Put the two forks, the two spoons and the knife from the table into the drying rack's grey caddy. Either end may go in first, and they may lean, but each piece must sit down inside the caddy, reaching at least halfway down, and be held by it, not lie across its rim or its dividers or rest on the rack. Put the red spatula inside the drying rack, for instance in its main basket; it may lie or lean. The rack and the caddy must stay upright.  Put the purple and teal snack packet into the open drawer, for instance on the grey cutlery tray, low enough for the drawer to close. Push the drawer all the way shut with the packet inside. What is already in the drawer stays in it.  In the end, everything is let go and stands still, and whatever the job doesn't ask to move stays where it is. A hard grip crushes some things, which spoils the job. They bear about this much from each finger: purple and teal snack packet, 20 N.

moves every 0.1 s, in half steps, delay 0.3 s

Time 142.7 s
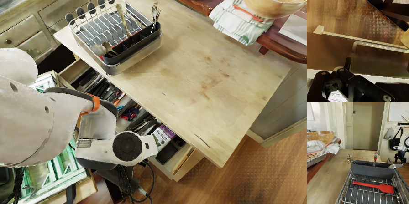C564 R480702289490599514411485544086e432538277

R454586506498478510500
R473592508499484506500
R485598509500488504500
R498600510502494501500
R505600513
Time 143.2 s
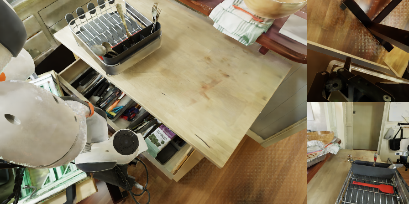C564 R466714287477597504406477525086e443545279

R514582519
R519562526504500495500
R525542528507500494500
R527526529507500494500
R530520537510500491500
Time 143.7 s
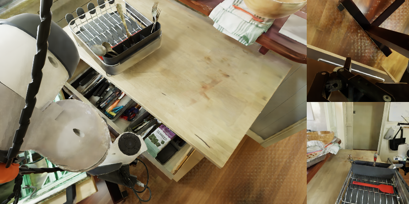C564 R465726288475597503406474522086e455555279

R536516548514502488500
R546518565518502484500
R559518582523502482500
R571520598526502479500
R582520609530500476500
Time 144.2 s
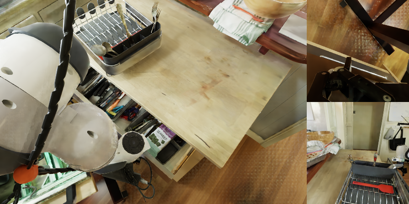C564 R468730291476597504405475521085e458559279

R586522615533500475500
R586522615533500475500
R583520611533500475500
R580520608532500477500
R573520599529500478500
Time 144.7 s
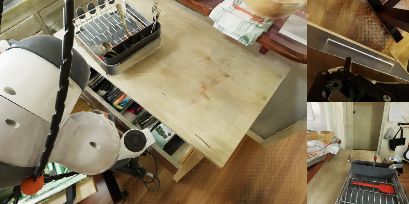C564 R476731301483598514404481520085e458563276

R566520591528500479500
R557518581526498481500
R550518571522498483500
R536516554519500486500
R531514546515500489500
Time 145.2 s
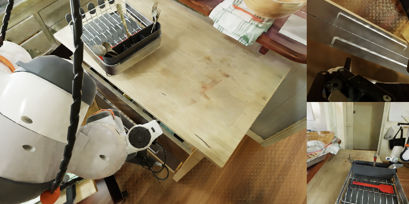C564 R488732316494596527402489518085e460570272

R526512541514500488500
R521510533511500489500
R522508535510498491500
R522508535510498491500
R523506538510498491500
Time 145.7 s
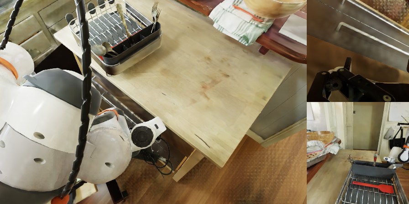C564 R494734324499594534402492518085e462575270

R527506540510498491500
R528506542510498491500
R528506542510498491500
R525506539510498491500
R520506535508498492500
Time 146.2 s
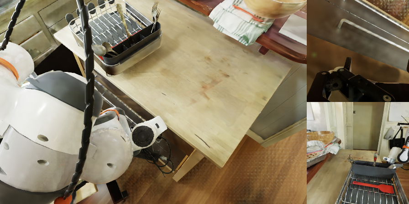C564 R496734326500594535402493518085e462577269

R516506529508500492500
R513504525508500492500
R512504523507500494500
R512504523507500494500
R510504522507498494500
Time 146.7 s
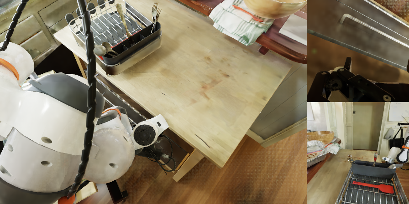C564 R497734328501593536402494517085e463578269

R510504522505498493500
R507504518504498495500
R506502516
R506500516
R507500514
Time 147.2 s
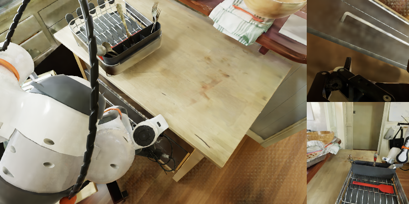C564 R498734329502593538402495518085e463579269

R507500514
R489498491498498499500
R468496467494498504500
R466496464492498503500
R455482442488498508500
R450470429485498511500
R448460423484498513500
R443440408480498516500
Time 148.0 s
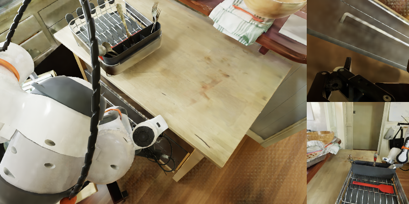C564 R498735329502593538402495518085e463579269

R439426398478498517500
R446434418480498516500
R451448442486498512500
R456466466490498509500
R460480481494498508500
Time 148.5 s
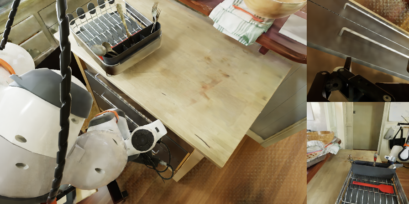C564 R494730317498595531402492518085e458572267

R463488484494498508500
R467490481494498508500
R475488483495498507500
R483488484
R492492488
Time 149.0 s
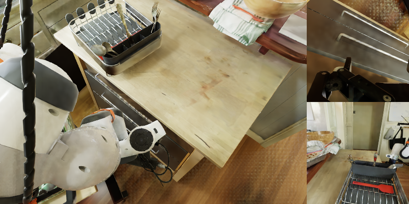C564 R491726314495596528402490518085e455565268

R498496495
hold
R502502505
R502504505
R503504503
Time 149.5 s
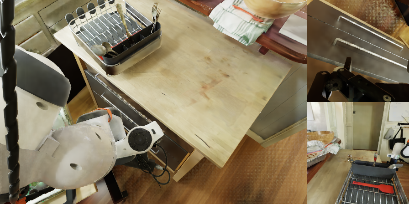C564 R488724311493596526402488518085e453562268

R503504503
R503504503
R503504503
R502504501
R502504501
R502504501
R502504501
R502504501
R502504501
R503504499
R504502500
R505502498
R503502499
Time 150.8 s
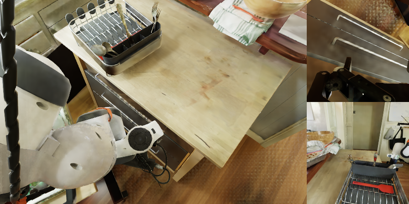C564 R488724312492596526402488517085e453563268

hold
hold
hold
hold
hold
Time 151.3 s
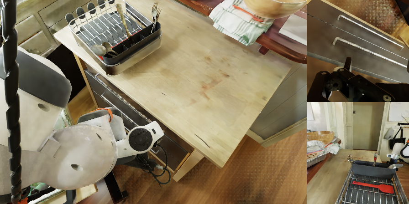C564 R488725312493596526402488517085e453563268

hold
hold
hold
hold
hold
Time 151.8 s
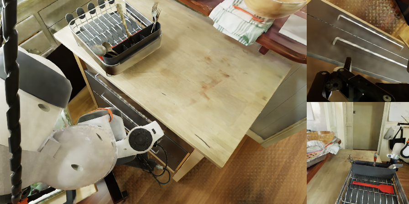C564 R488725312493596526402488517085e453563268

hold
hold
hold
hold
hold
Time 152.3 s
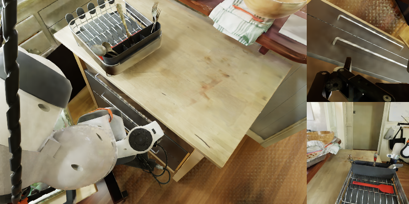C564 R488725312493596526402488517085e453563268

done
